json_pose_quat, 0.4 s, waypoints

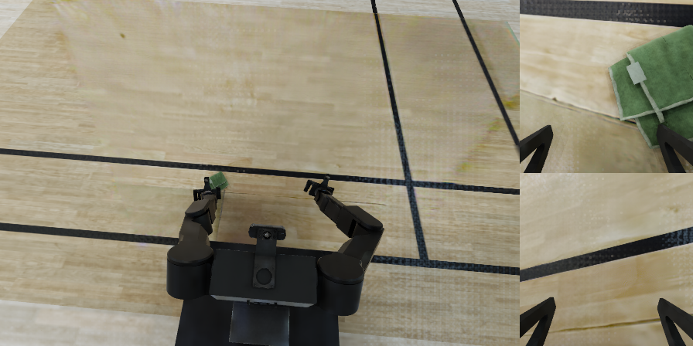R 569 -249 138, 77 7 -63, -12 -96 -26, 99. L 525 353 25, 60 33 -73, 29 -94 -18, 99. Camera -117 9 1459, 48 3 -88, 9 -100 1
{"right": {"position": [0.569, -0.249, 0.138], "rotation": [0.094, -0.897, 0.113, -0.418], "gripper": 0.099}, "left": {"position": [0.525, 0.353, 0.025], "rotation": [0.136, -0.923, -0.108, -0.343], "gripper": 0.099}}

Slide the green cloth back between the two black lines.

{"left": {"position": [0.522, 0.355, 0.026], "rotation": [0.140, -0.923, -0.105, -0.341]}}
